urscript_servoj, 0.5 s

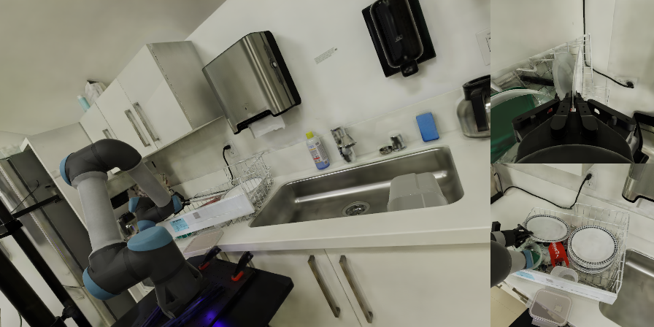R joints -124 -55 114 -189 -137 -50, 389 501 274, 86 -3 -52, 52 -1 86, 5. Camera -191 -807 572, 63 76 -18, 63 -63 -45
servoj([-2.1573, -0.9671, 1.9883, -3.3009, -2.3900, -0.8808])
rq_move(240)

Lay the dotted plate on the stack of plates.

servoj([-2.1333, -1.1350, 1.9565, -3.0437, -2.4112, -0.8019])
rq_move(255)
